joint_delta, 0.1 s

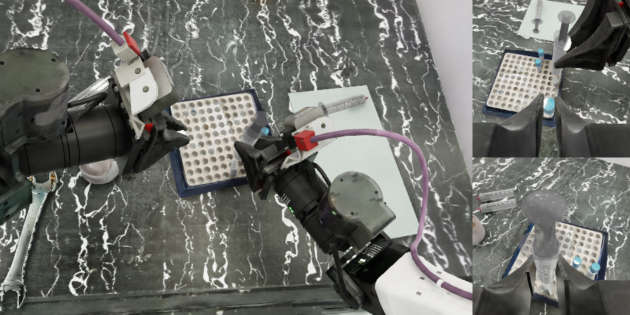R joints 39 73 18 48 3 2, 296 -78 158, 81 58 -10, 58 -82 -2, 21. L joints -37 69 46 5 26 9, 265 20 229, 42 -86 -28, -90 -44 -1, 14. Camera 23 15 703, 41 -13 -90, 1 -99 14

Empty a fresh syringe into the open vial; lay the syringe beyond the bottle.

R498499500508498499479 L500500500500500500486
